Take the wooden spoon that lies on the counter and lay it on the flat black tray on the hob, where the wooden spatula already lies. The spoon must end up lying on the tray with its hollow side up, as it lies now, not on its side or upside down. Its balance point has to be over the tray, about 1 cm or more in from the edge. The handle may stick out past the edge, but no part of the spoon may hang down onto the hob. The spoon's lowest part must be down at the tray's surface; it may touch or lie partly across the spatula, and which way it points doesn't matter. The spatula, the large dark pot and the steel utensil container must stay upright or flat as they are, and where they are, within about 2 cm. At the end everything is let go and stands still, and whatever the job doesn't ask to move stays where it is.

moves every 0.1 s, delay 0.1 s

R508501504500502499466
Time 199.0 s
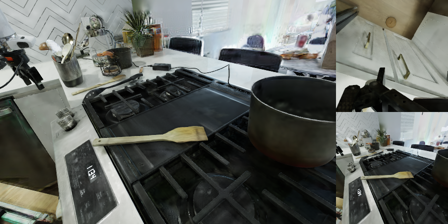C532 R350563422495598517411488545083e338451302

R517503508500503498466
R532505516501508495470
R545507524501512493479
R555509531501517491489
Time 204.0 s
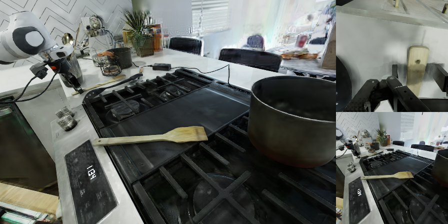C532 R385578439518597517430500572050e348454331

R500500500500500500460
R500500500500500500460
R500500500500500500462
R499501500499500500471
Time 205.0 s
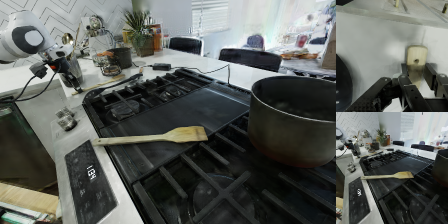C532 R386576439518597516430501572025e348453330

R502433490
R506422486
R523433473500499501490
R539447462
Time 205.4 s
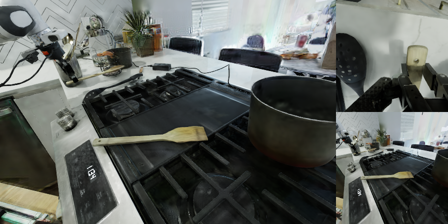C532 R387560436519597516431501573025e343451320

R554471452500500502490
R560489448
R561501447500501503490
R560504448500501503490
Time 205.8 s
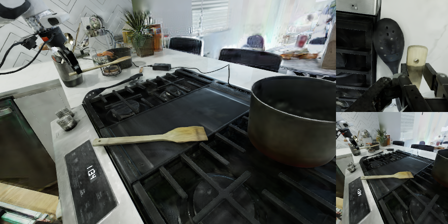C532 R404549422520597515433502574025e341450310

R559503451501501502490
R560502453502501502490
R561501454503502501490
R562501455503502501490
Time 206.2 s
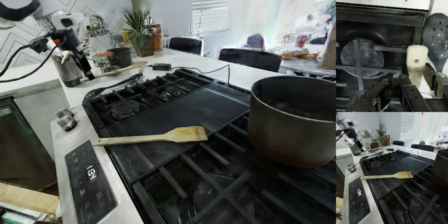C532 R424551405520597512437503577025e342450306

R563501456503502500490
R564501457503501500490
R566502459503501500490
R569503461503501500490
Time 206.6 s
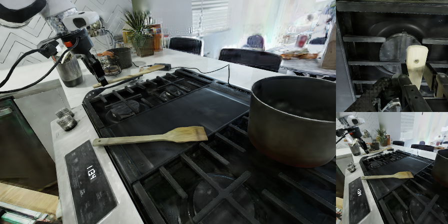C532 R442551388520597512440502580025e344451305

R569503464
R569503466501500500490
R567503470
R565503472
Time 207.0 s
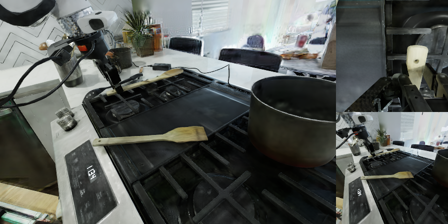C532 R459552373520597513443501582025e348451307

R560507476
R556511478
R548519483
R542525487
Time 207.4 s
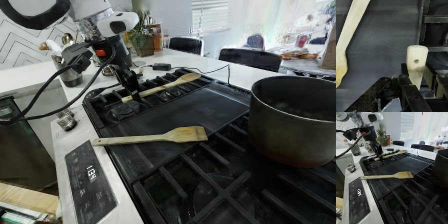C532 R473554363519597514443500582025e355452312

R533529494
R526530498
R521527502
R517523503
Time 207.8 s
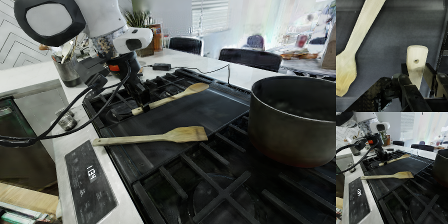C532 R479563359519597513443500582025e362453318

R515517503501498498490
R513513503501498498490
R512510503501498498490
R512508503501498497490
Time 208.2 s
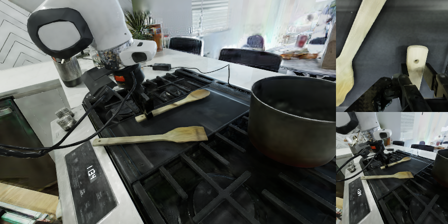C532 R480568359518597513443500582025e365454321

R511506503501498497490
R511506503501498497490
R509505503
R509505503
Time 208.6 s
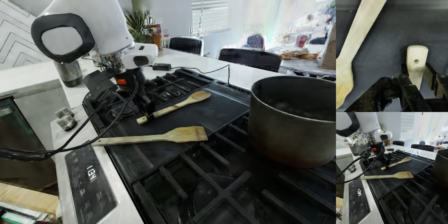C532 R481570359519597513443500582025e366455322

R508503503
R508503502
R507503502
R507503502
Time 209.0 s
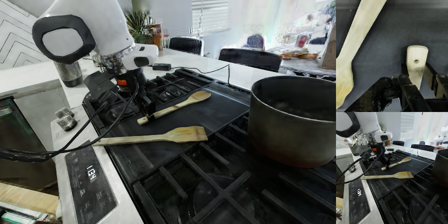C532 R481571359519597513443500582025e366455322

R506502502
R505501501
R503500501
R502499501
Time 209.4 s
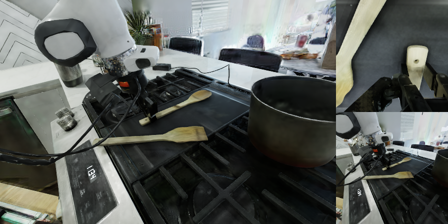C532 R482571360520597514441500581025e367456323

R502499501
R501499501
R501499501
hold
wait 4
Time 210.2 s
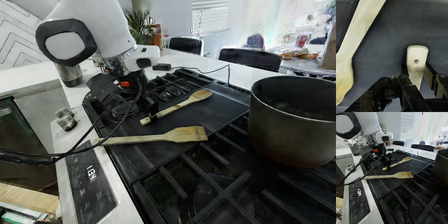C532 R483571360521597514441501581025e367456324

hold
R499499500500500501525
R499498500500500500525
R499497500500500500525
R498496500500500500518
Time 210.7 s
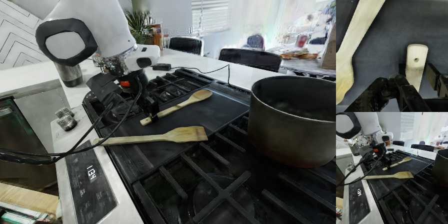C532 R483571360521597514441501581036e367456324

R498490499500500500509
R497484499
R494472497
R490462494
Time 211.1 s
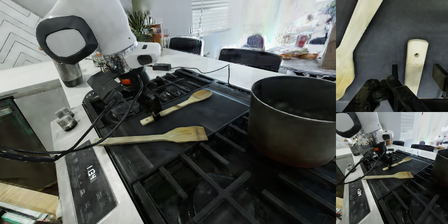C532 R484570360522596515441501581050e367456324

R484454491
R480450489
R477453487
R476459487
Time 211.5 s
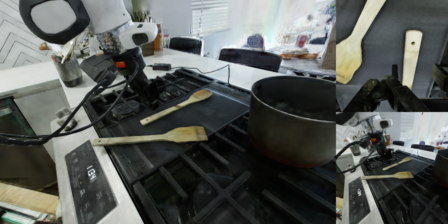C532 R484559359522596514440502580050e363454319

R480473489
R484486491
R487496493
R489502494498502502500
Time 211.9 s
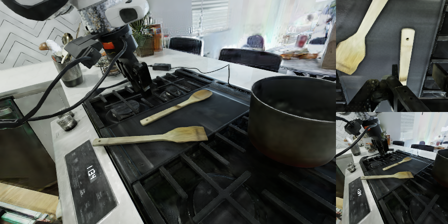C532 R480548358522596516440500580050e357452312

R490503494498502502500
R491501495
R494499497
R496497499
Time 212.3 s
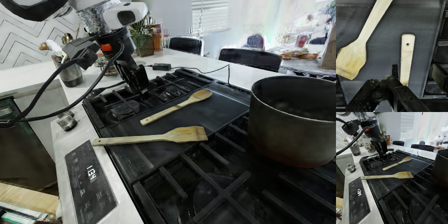C532 R479549357521597514441501581050e356452312

R498498500
hold
hold
hold
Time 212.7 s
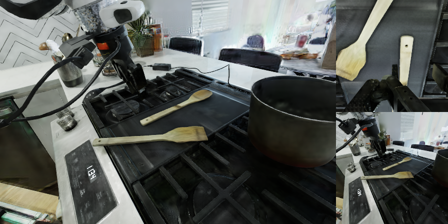C532 R477549356521597514442501581050e355451310

hold
hold
hold
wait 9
R502499500
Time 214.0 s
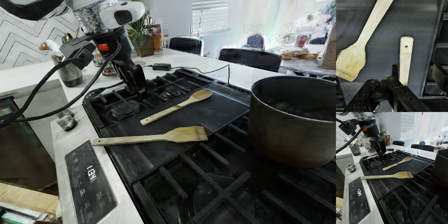C532 R477549356520597514441501581050e355451310

R502498500
R502498501
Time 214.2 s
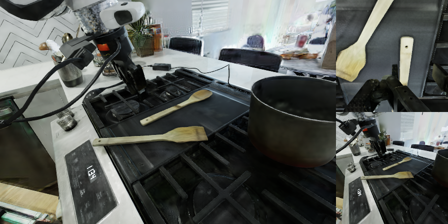C532 R477549356520597514441501581050e355451311

done
